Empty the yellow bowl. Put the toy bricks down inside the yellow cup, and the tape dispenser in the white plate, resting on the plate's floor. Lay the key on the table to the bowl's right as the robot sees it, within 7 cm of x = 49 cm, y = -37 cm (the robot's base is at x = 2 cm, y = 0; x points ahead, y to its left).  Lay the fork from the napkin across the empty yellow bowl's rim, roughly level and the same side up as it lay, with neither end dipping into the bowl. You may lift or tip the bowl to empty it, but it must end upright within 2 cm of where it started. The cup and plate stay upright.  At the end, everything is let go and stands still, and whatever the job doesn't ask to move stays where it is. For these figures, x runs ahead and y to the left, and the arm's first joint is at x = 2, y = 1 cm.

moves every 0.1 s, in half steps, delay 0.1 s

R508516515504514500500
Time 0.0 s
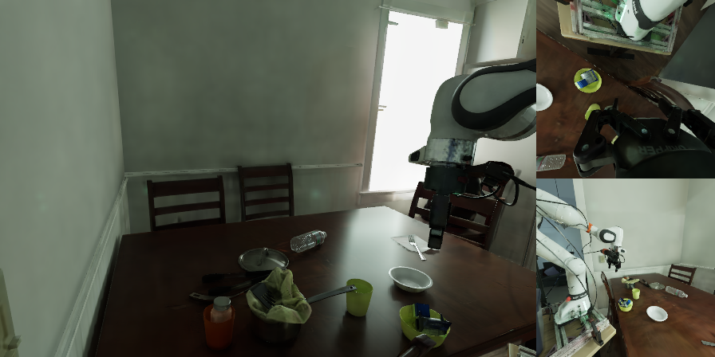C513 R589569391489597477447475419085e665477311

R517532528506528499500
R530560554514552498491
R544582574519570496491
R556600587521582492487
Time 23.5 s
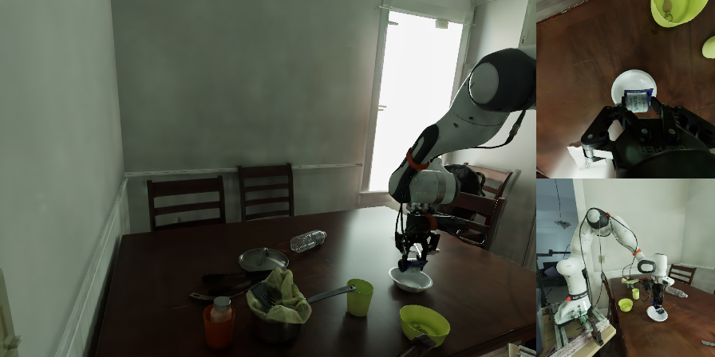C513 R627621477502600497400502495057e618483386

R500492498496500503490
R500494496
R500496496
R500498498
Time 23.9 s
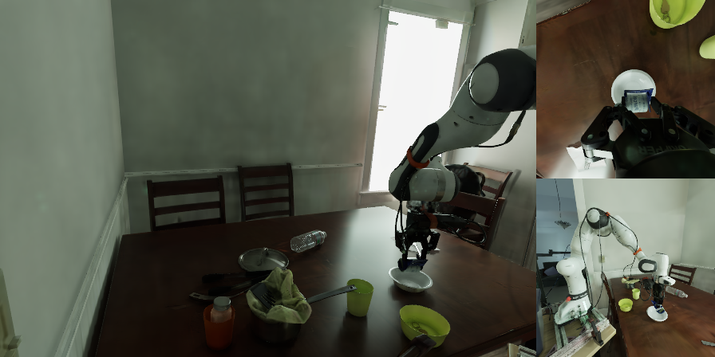C513 R627620477501600495400500495057e618483386

R498498498
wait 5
R500522500
R500544500
R500560500
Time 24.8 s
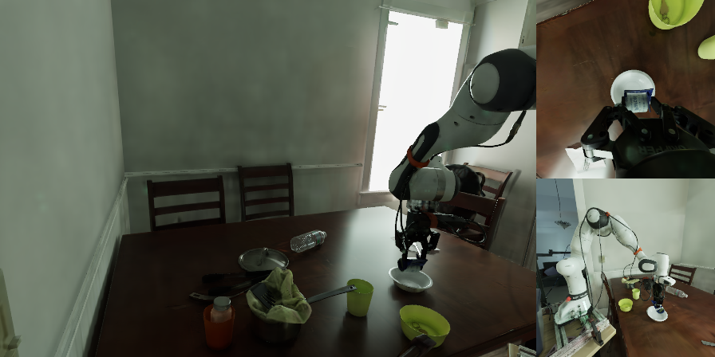C513 R626621477500600495400500495057e618483387

R504572502
R505572509
R507566513
R506548517
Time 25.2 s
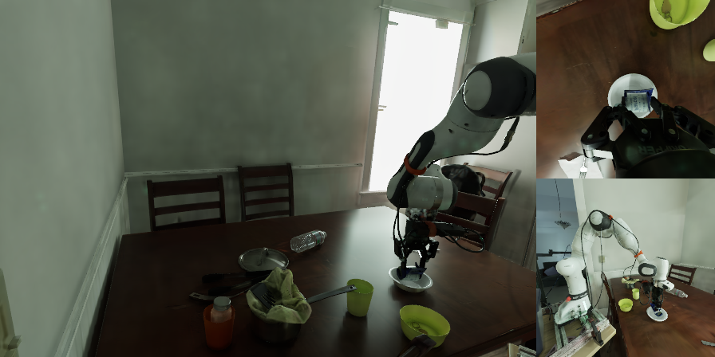C513 R626628475499600493400499495057e618486390

R506530519
R506518521504500498517
R506518517504500498517
R506516517504500497517
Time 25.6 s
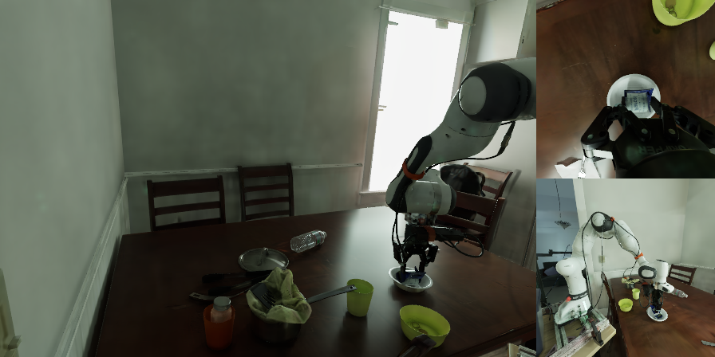C513 R626631475499600493400499495062e617488392

R504516515504500497512
R505492511
R503464506
R499424494
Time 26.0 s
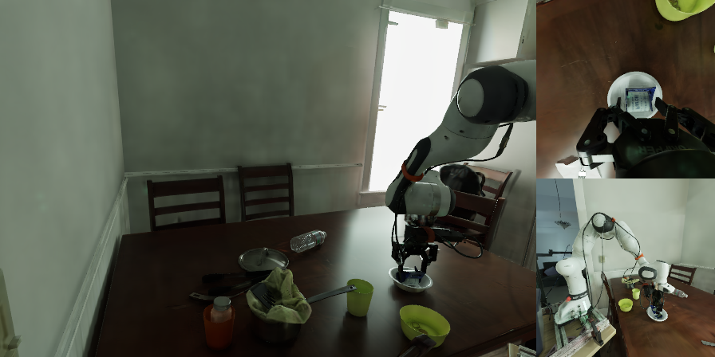C513 R626632477500600494400499495074e617488392

R496390479502498498500
R481396421500492498488
R466414365500488498488
R453444317498484500480
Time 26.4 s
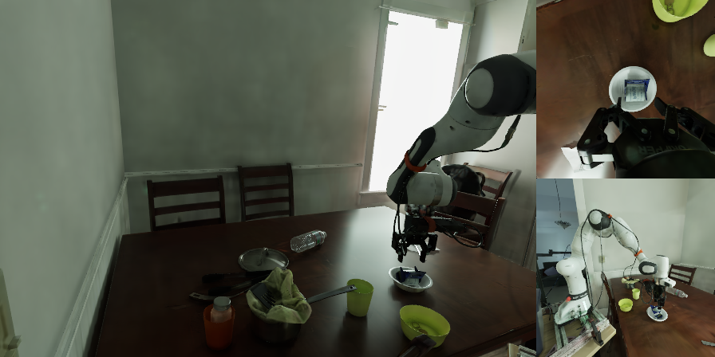C513 R625621476500600497400500491062e618482385

R448466294500482500489
R449478290504482498479
R450480293506482499488
R451498301506484501482
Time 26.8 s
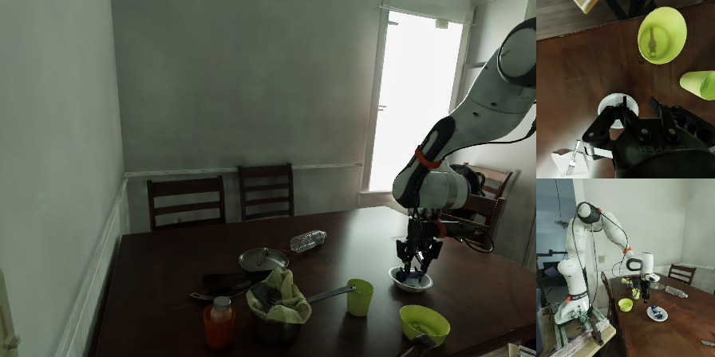C513 R618619454501600496402500482047e620473372

R450514309508484503490
R461550340506490503491
R469580369506494501500
R479582409
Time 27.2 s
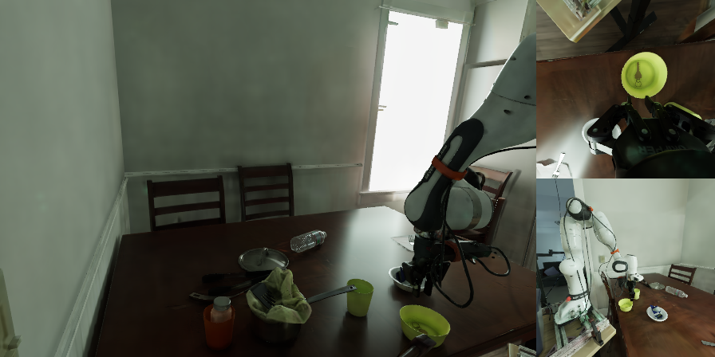C513 R611624430500600498403500474032e621469361

R487578438
R498554468
R504532484
R507514493
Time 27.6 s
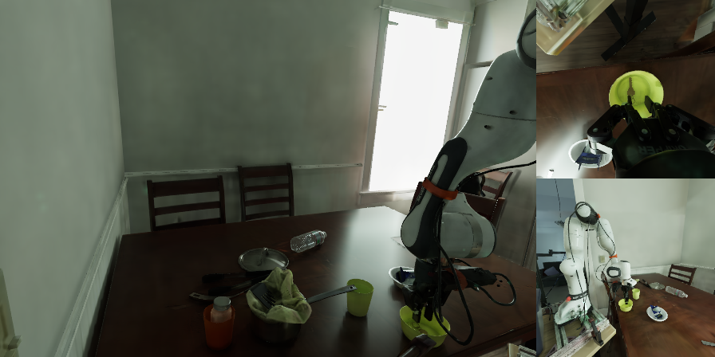C513 R608634421500600499403500474032e616471365

R506502499
R504498500
R502496498
R500498496
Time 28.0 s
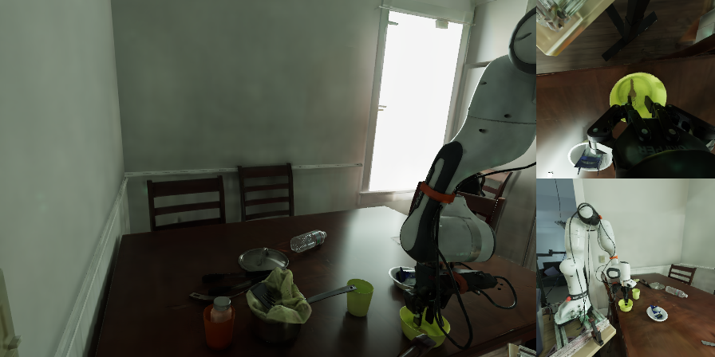C513 R609635421500600500404500474032e615472367

R498498496
R498498496
R500498496
R500498496
R500498496
R500498496
R500498496
R500498496
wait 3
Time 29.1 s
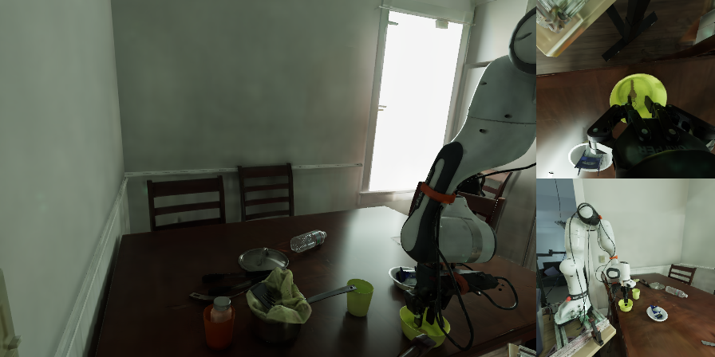C513 R609635420501600500404501474032e615472367

hold
hold
hold
hold
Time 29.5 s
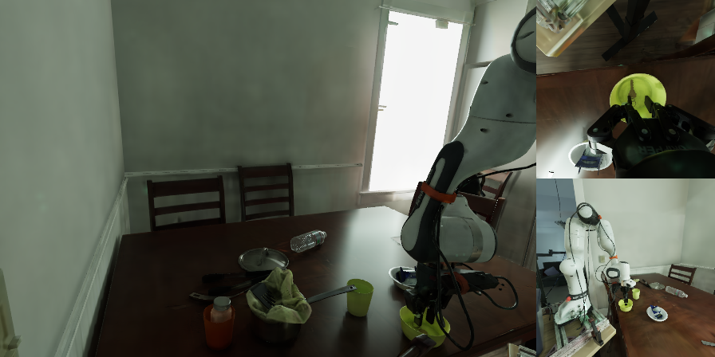C513 R609635420500600500404500474032e616472367

hold
R502504504500496500500
R503510508502492500500
R505512511502490500500
R509516513504488500500
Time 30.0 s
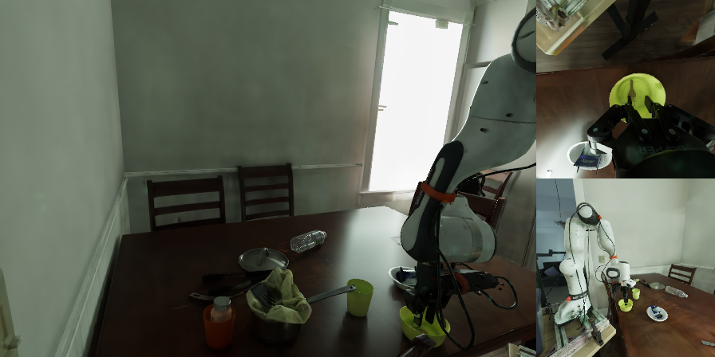C513 R608635421500600501404500471032e616472367

R510522515504488498500
R512524514504488498500
R509530509502492498500
R507534507
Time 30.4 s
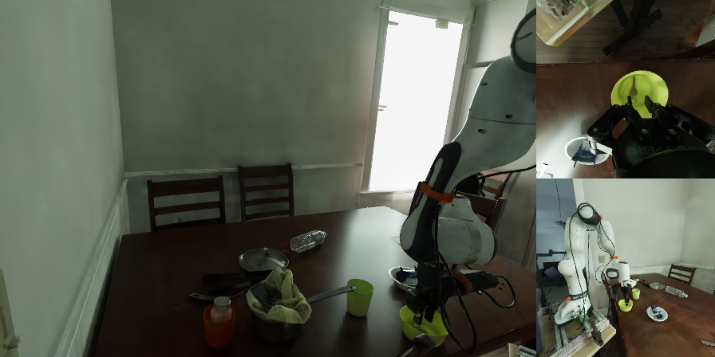C513 R609635422499600504406500466032e616472368

R505534505
R503534504
R501536506
R501534508
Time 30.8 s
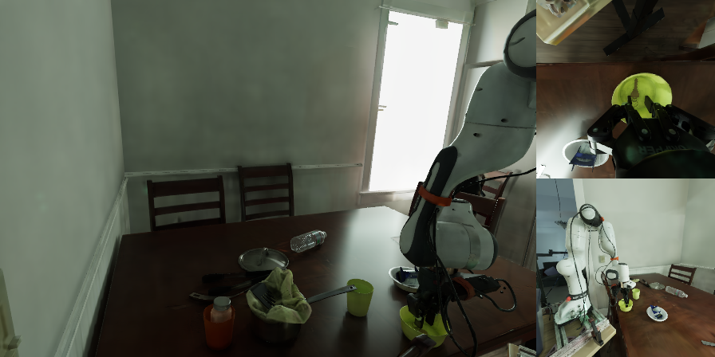C513 R610637422499600504406501465032e616473371

R500500500
R500500500
hold
hold
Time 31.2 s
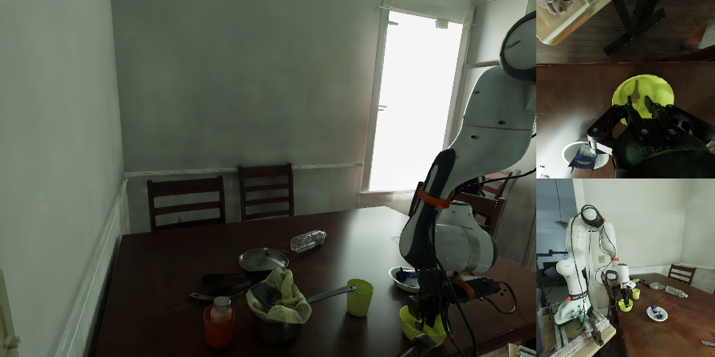C513 R610638421500600504406501465032e616474372

R498498498500500500468
R498498498500500500468
R498498498500500500471
R500498498500500500480
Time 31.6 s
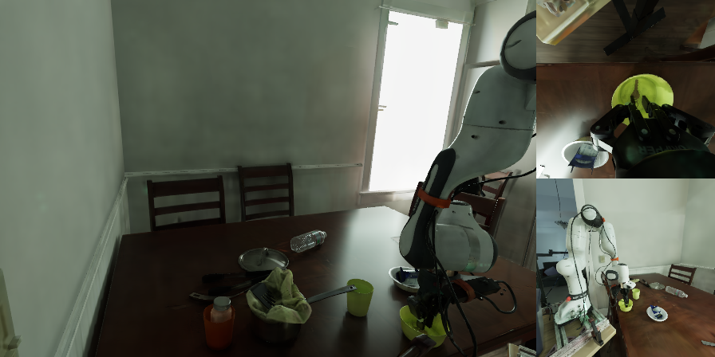C513 R610638421500600505407501464015e616474372

R500498498500500500489
hold
hold
hold
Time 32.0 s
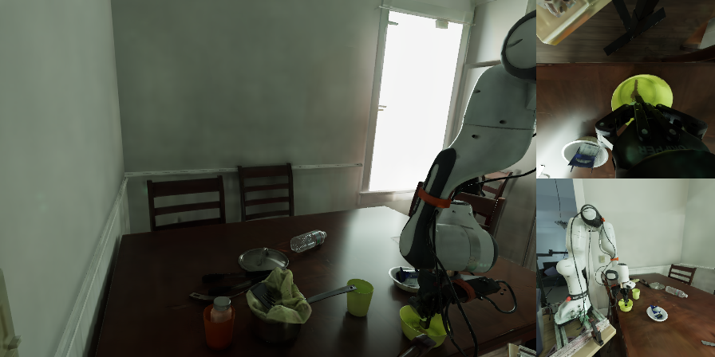C513 R610638421500600505407501464000e616473371

R500482500
R500464500
R498436500
R494412497
R490400503
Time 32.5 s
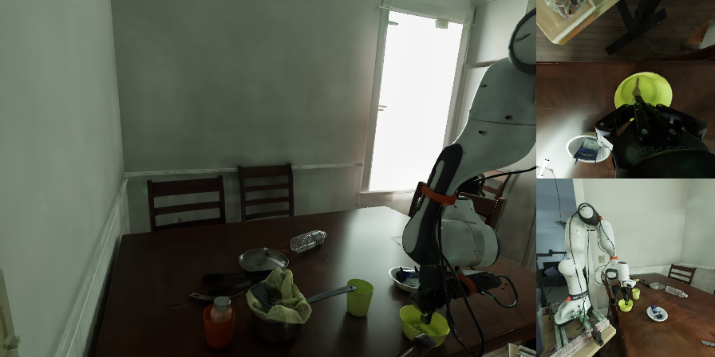C513 R611634422501600505407502464000e617471366

R489396509
R493422505
R498452502
R504480498
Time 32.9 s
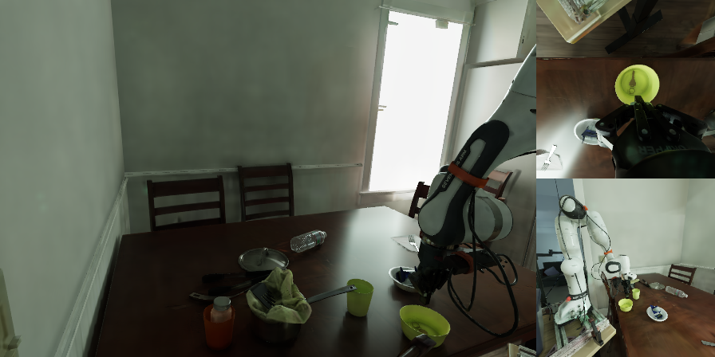C513 R609621424499600505407501464000e626466353

R507498495
R508504497
R508504501
R507502505
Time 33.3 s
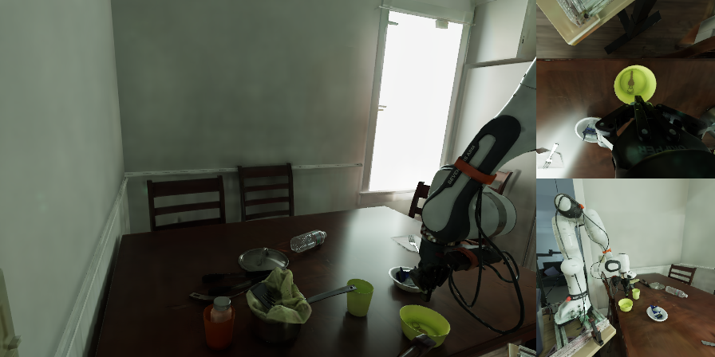C513 R608619423499600505407501464000e628466349

R507502507
R505502507
R503502506
R499502506
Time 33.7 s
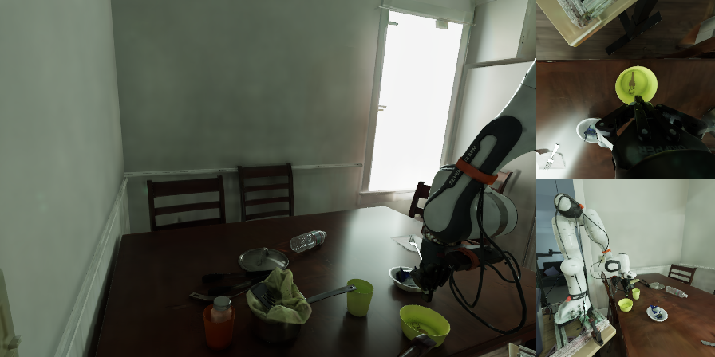C513 R609619423499600505406501465000e628466350

R499502506
R500502504
hold
hold
hold
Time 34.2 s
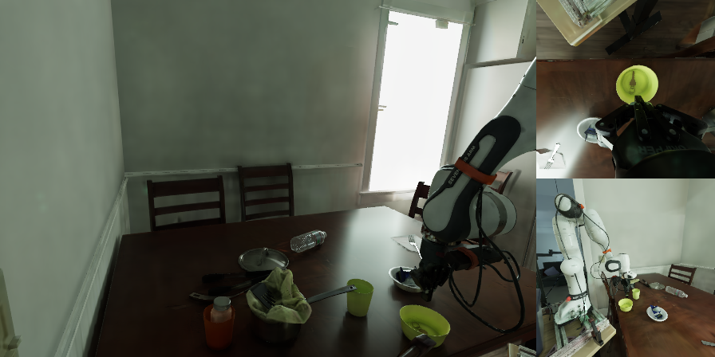C513 R609619424500600505406501465000e627466350

hold
hold
hold
hold
R498518496498502500519
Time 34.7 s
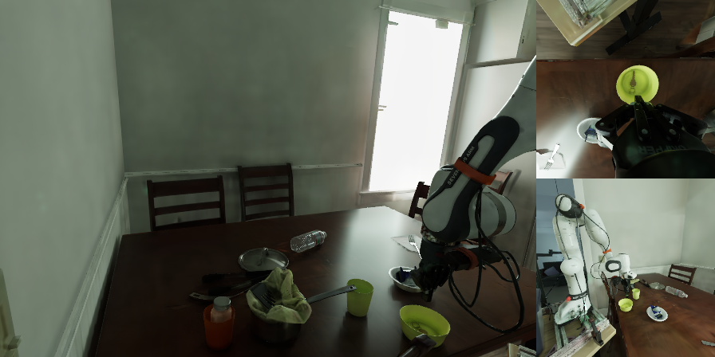C513 R610619424500600504406501465000e627466351

R501536494498504500519
R501560492496506500528
R500580496498506500519
R500580502502502498512
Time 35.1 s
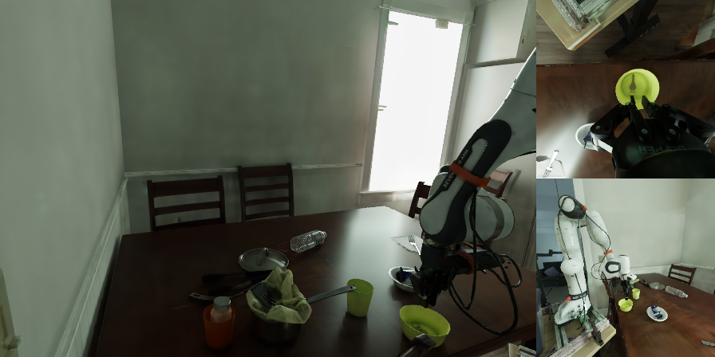C513 R610623422499600502406500467024e625467354

R503576506
R505552511
R507532513
R510512515
